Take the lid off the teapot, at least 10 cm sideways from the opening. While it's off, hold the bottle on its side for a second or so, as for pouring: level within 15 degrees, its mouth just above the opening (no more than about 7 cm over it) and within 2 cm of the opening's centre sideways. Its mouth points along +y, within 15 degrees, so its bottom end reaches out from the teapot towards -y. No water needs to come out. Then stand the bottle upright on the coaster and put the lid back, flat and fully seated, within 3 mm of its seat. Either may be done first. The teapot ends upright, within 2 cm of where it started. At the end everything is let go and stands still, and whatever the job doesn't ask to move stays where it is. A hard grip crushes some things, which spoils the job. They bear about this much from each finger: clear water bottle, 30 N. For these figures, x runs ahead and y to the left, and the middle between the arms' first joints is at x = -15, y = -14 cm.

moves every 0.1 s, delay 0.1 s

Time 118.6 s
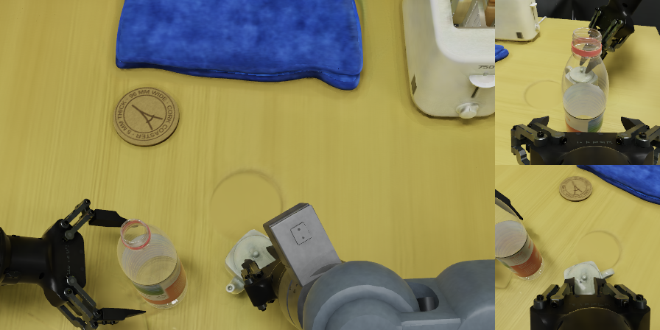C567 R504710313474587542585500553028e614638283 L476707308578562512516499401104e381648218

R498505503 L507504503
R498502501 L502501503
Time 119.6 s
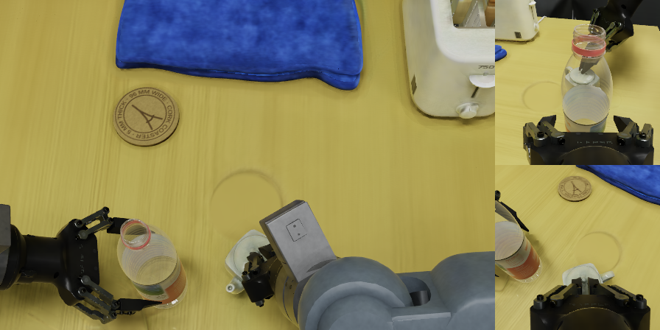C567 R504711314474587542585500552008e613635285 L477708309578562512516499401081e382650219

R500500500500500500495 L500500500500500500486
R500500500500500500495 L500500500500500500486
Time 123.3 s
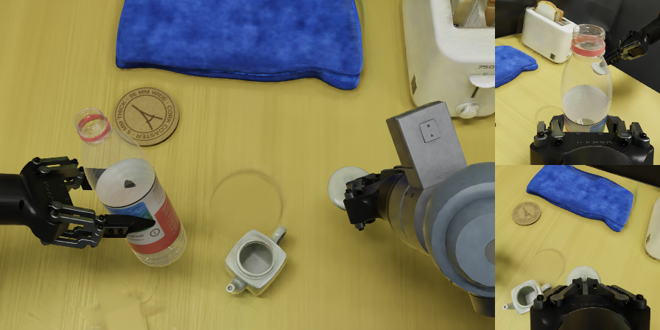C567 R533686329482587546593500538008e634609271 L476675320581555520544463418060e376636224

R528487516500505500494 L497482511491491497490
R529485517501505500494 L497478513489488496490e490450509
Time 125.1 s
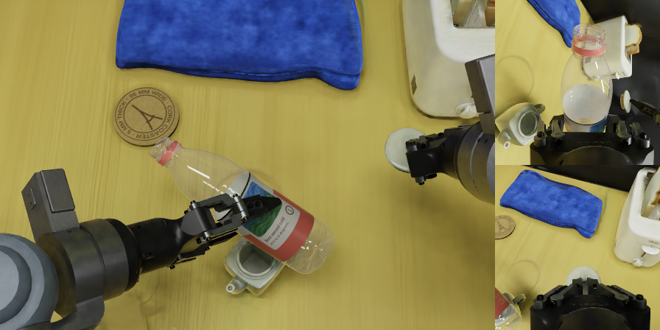C567 R545680336484587547595501530008e638598263 L510686320573554542550416519060e383650231

L528513493488488494490
L528513493488488495490
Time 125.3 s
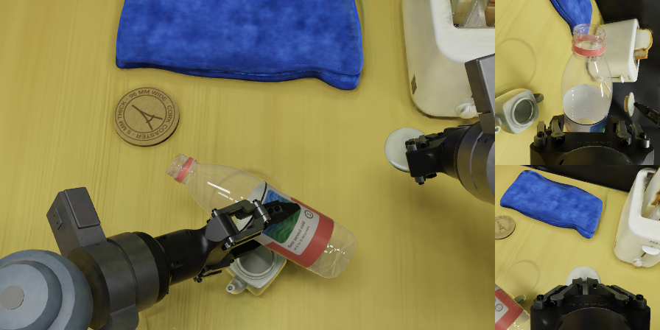C567 R546680336485587547595500531008e638596263 L516689319571554544544416532060e388658231

L528514493488488495490e534541498
L528513493488488494490e536539496
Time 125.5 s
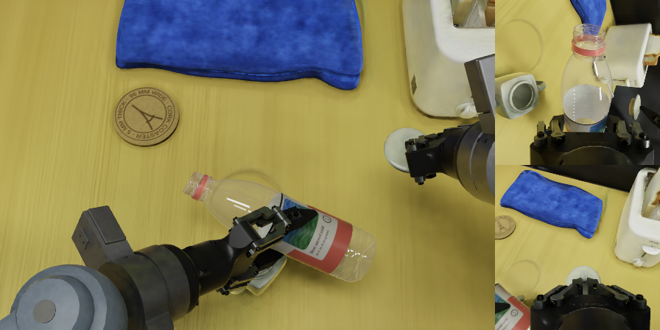C567 R546680336485587547595500531008e638596263 L521692318569556546538418542060e395667231

Re497488502 L526515493487488494490
Re497487502 L524516496487488495490
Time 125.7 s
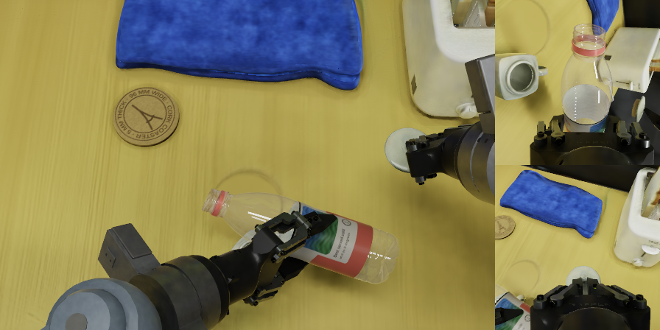C567 R546680336484587547595501530008e638595263 L527695316568557547530421553060e402674231

L514510498492492497490
L512509499494493498490
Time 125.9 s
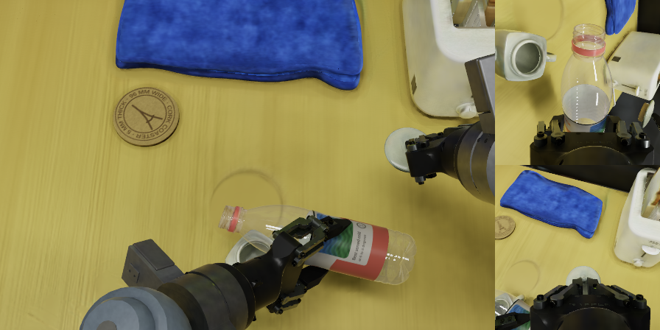C567 R546680336485587547595500531007e637593264 L531697316567558547524424560060e407678231

L512511501493492497490
L514511498492493497490
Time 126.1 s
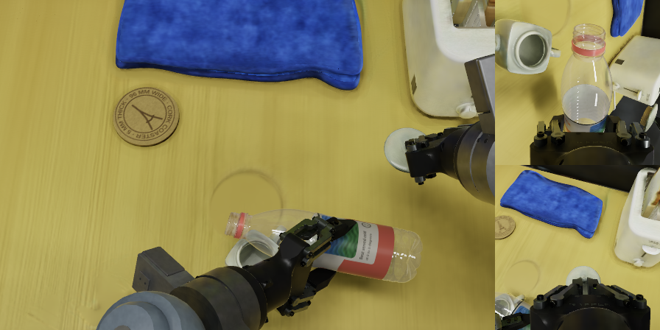C567 R546680336485587547595500530007e637593264 L533698316565559548519426565060e411681230

Re497489502 L506509500495495499490
Re497488502 L506506501496497499490
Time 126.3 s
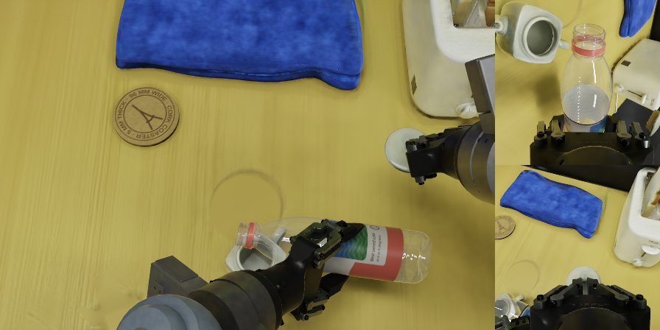C567 R546680336484587547595501530007e637592264 L535700315564560548515429568060e415683230

L506506502496496498490e517510493
L507506501496496498490e519511491
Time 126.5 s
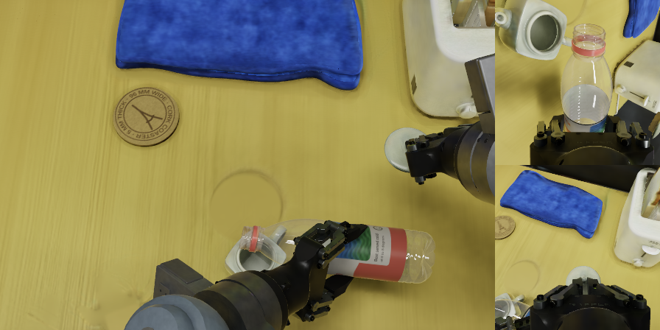C567 R546680336485587547595500531007e637591264 L536701316564560548512430571060e417685229

L504506500496496499490
L503505502497496499490
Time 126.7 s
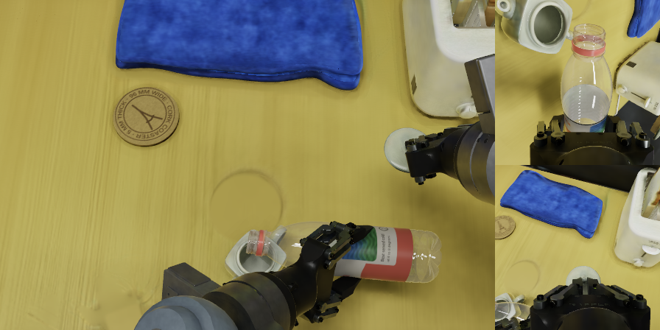C567 R546680336485587547595500530007e637590264 L537702316563561548510432573060e420686228

L502504501498498500490
Re497490502 L502505501498498500490
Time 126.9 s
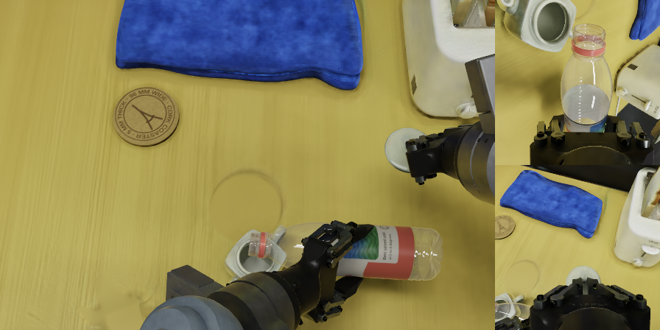C567 R546680336485587547595500530007e636590264 L538703315563561548508433574060e422687227

Re496489502 L503504502497497499490e517508490
L504503501498497499490e518508488
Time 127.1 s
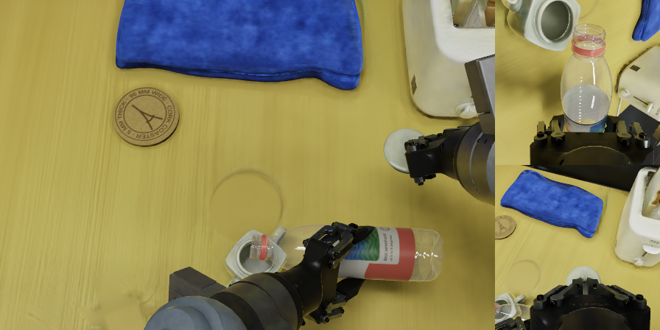C567 R546680336485587547595500531007e636588264 L539703316562561548506435575060e425688225

L502503500
L499502501
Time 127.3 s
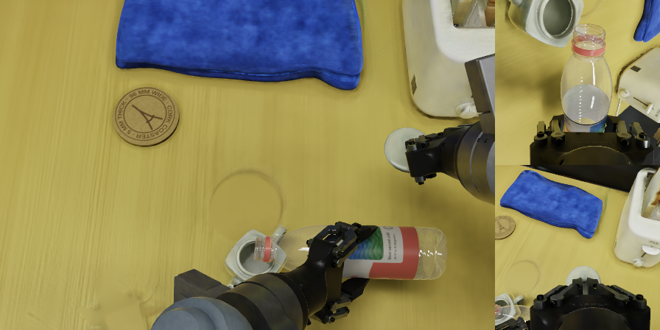C567 R546680336485587547595500531007e636588264 L539704316562561549505435576060e426689225

L499502501
L499502501
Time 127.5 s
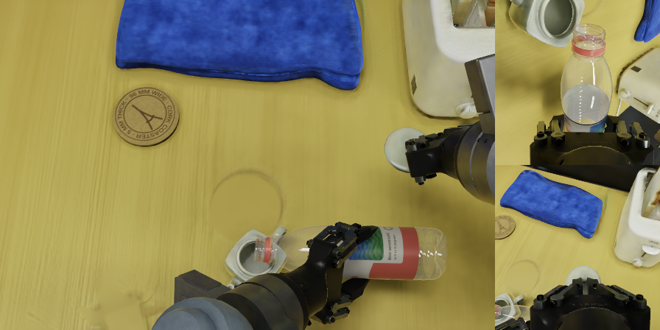C567 R546680336485587547595500530007e636588264 L539704316562561549505435576060e426689224

hold
hold
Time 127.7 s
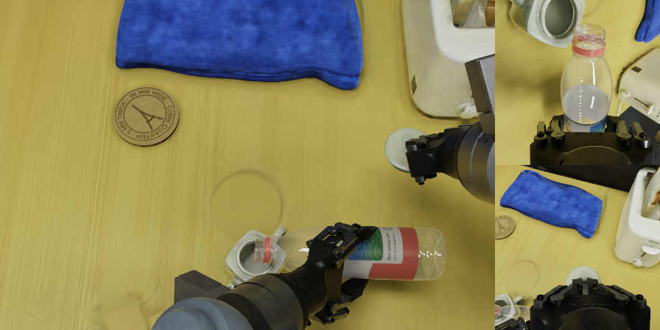C567 R546680336485587547595500530007e636587264 L539704316562562548505435576060e427689224

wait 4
L498497502500501502490
L496495504501502504490
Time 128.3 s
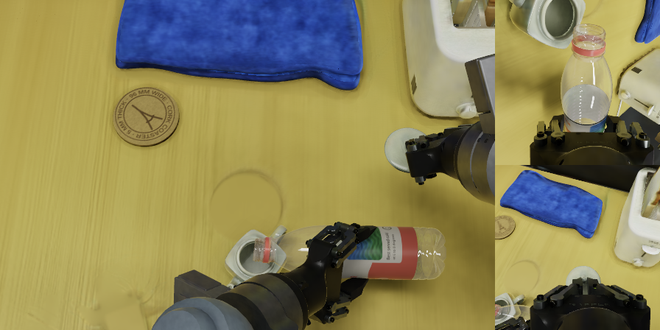C567 R546680336485587547595500530007e636587264 L539704316561563548506436576060e426689226

L491489509505504507490
L488486510506505509490e499498520
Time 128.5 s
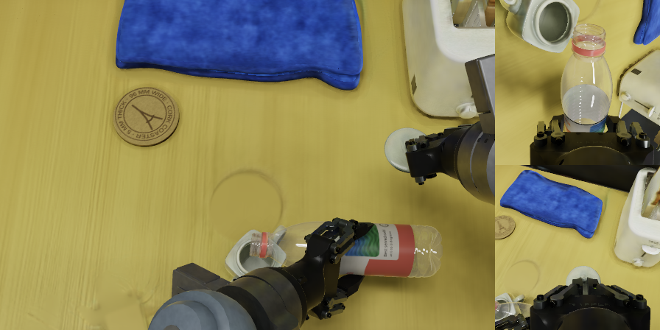C567 R546680336485587547595500530007e636587264 L537703317559565548511434575060e426688229

L483483516508507512490e498496526
Re497492501 L480482519508508514490
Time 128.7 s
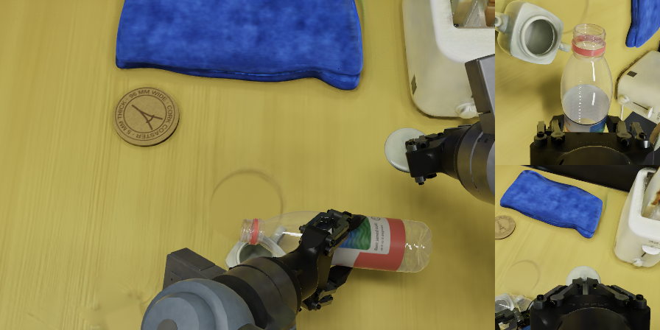C567 R546680336485587547595500530007e636587264 L534701320556568548521433571060e425687234

Re497491501 L474485524509507515490
L474488524509507514490
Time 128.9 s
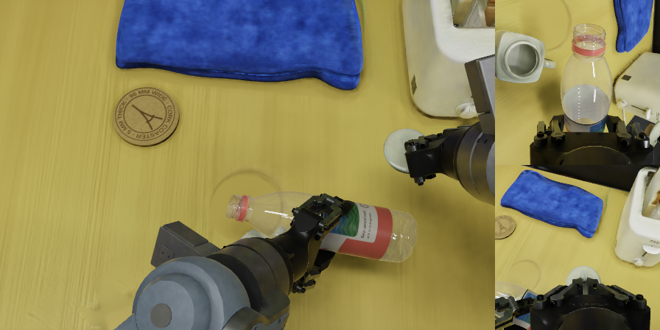C567 R546680336485587547595500531007e635586264 L528698325550571550532431566060e422685241

L484494514505505509490
L484495515505505509490
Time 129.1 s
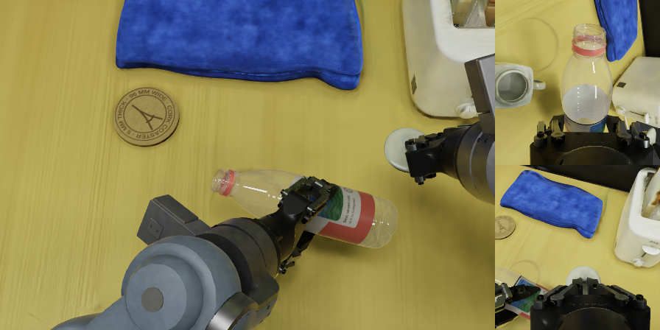C567 R546680336485587547595500531007e635585264 L524696328547572551539431561060e420683246

L477496519507507512490e479480525
L481496516506504509490e480481521
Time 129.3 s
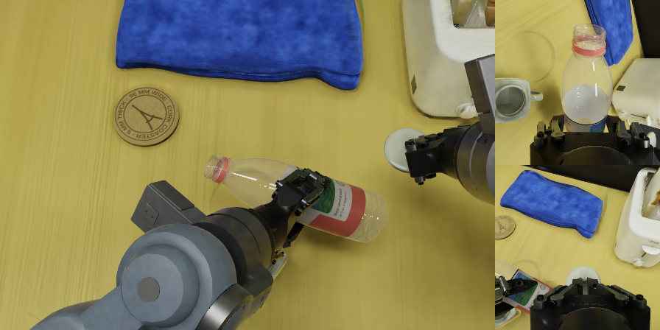C567 R546680336485587547595500530007e635585264 L520695331544574552547432556060e416680249

R495503497e495493505 L482496516505504510490
R490506495500498500494e493494508 L478495519506506513490
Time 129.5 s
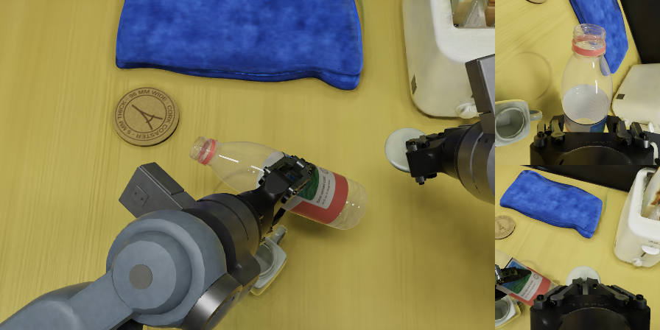C567 R545680336485587547595500530007e634584265 L517695334540575553553434553060e413676253

R492505494 L481495518505504509490
R485509491500497499494 L482497515505504509490e484481513
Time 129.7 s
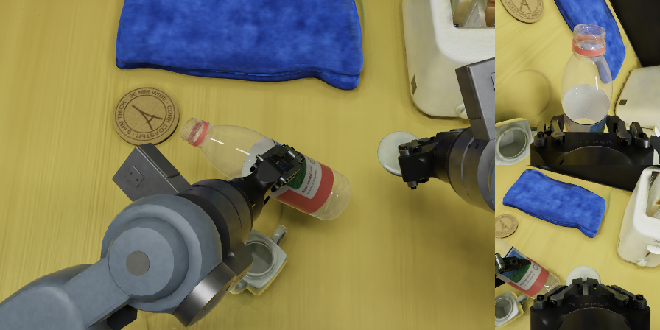C567 R543681335484587547595500532007e633584266 L512694338536575555560436548060e411673256

R475514487500495499494 L478496518506506512490e481476516
R477513486500495500494 L481495517505505509490
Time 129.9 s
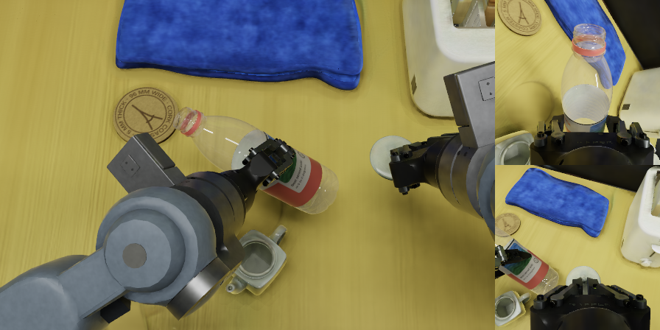C567 R539684333483587546594500535007e631584269 L508693341532576557567439543060e408669259

R479512488500495500494 L485498513504504508490
R474515486500494500494 L483499513505504509490
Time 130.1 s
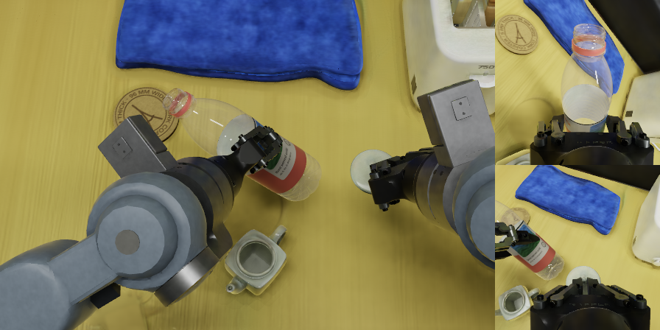C567 R535686331482587546593500537007e628585273 L505693344530576558571442539060e405666261

R470517483500493500494 L480498516505505510490e486481509
R480512487499495500494e491511514 L487499511503503507490e488482508
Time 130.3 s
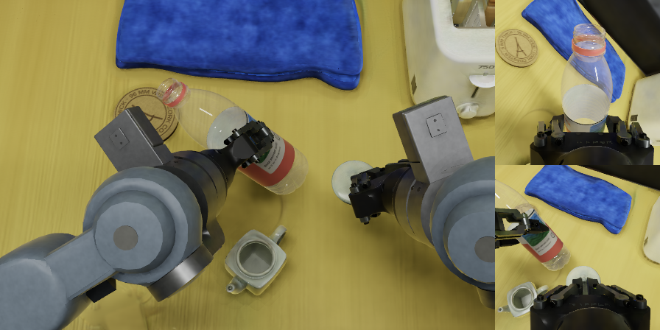C567 R529689327479587546591500542007e626586277 L501693347527576559576446535060e403663262

R480511488499496500494e490513514 L486500512504503507490
R475514488500495500494 L484502514505505509490
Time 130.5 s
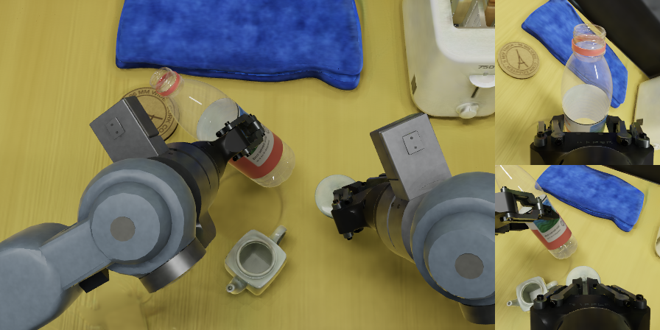C567 R525691325478587545590500544007e623588280 L499693349525575561579448532060e401660263

R470517484500494500494 L479502517505504510490
R482511490500496500494 L487501511503503506490
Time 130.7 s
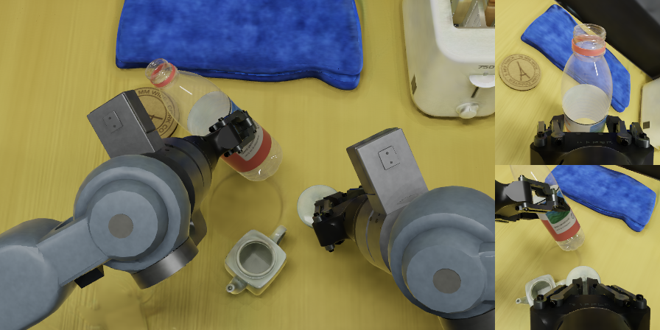C567 R519695322476587544588500548007e620590284 L495693352521575563584453527060e400659263

R482510490500497500494 L485503512504504508490
R475512488500497500494 L479505517506505511490
